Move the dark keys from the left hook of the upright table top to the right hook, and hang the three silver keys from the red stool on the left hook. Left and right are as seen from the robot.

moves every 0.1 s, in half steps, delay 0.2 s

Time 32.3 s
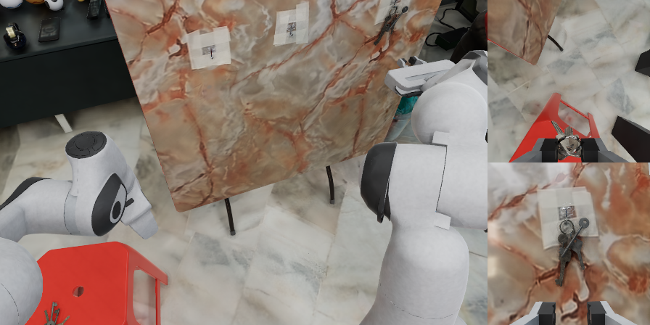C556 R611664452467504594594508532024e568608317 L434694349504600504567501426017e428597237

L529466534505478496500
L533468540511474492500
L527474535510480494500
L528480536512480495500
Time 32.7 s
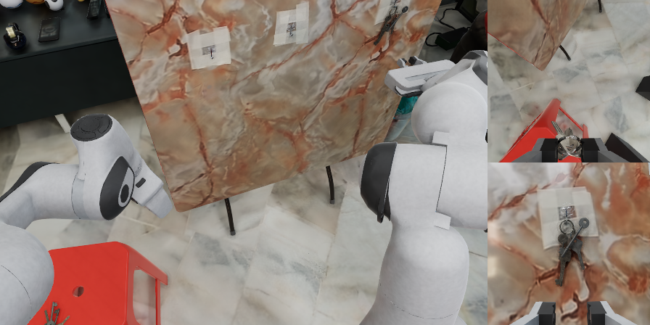C556 R611664452467504594594508532024e568608317 L440686357507599510580501440017e430596239

L533476543515472492500e508500514
L529480534513480493500e503500511
L526482532509482496500
L526474544513474493500
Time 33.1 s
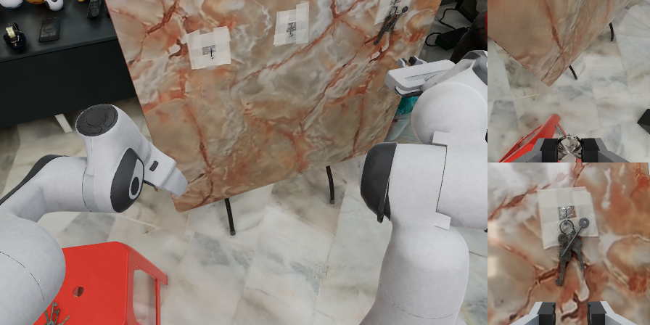C556 R611664452467504594594508532024e568608317 L446680365509597521589501454017e433596241

L527478538512480495500
L531482535511482497500
L529476543515474494500
L524478536514480496500
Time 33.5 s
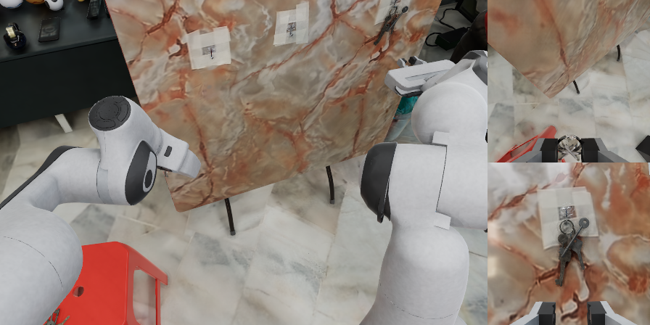C556 R611664452467504594594508532024e568608317 L452675372509595530595501468017e436596243

L529482534512480499500
L530474541516474500500
L524478536512482502500
L528484536511480501500
